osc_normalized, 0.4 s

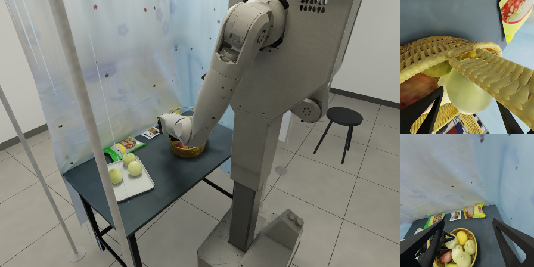R 446 -255 407, 94 -3 -34, -14 -94 -31, 89. L 504 -51 100, 7 -67 -74, 42 -65 63, 89. Base. Camera -369 951 1003, 48 -67 -56, -81 -59 0

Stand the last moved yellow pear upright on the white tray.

[0.000, 0.000, 0.000, 0.000, 0.000, 0.000, -0.98, 0.007, -0.044, -0.032, 0.005, -0.002, -0.018, -1.00, 0.000, 0.000, 0.000]
